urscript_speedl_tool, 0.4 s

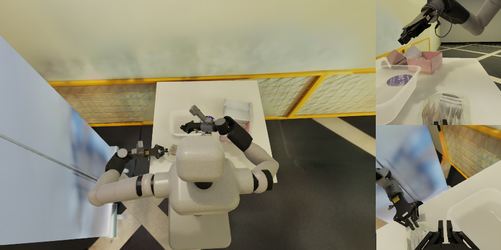R -56 1091 544, -84 50 22, 41 29 87, 5. L -163 1224 446, 97 17 18, 19 1 -98, 7. Camera 1290, -2 89 46, 100 2 0

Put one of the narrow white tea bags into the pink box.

speedl(in_tool([-0.090, -0.139, 0.119, 0.11, -0.42, -0.39]), a=5) # right
rq_move(236) # right
speedl(in_tool([0.000, 0.000, 0.000, 0.00, 0.00, 0.00]), a=5) # left
rq_move(229) # left
